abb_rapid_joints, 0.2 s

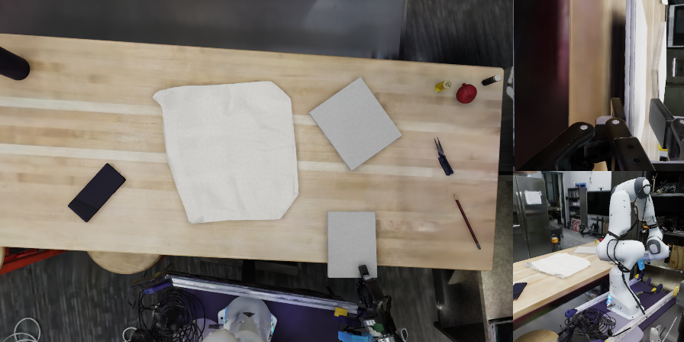R joints -38 14 -50 -149 70 93 -67, 218 -298 26, 87 33 -37, 38 4 93, 27. Camera 456 54 939, 0 -3 -100, 12 -99 3
MoveAbsJ [-38.3,14.2,-50.5,-149.5,70.4,93.1,-67.4], vmax, fine, tool0;
g_MoveTo 27.0;

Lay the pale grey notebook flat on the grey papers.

MoveAbsJ [-36.1,2.7,-52.7,-152.5,65.2,98.6,-60.0], vmax, fine, tool0;
g_MoveTo 16.0;
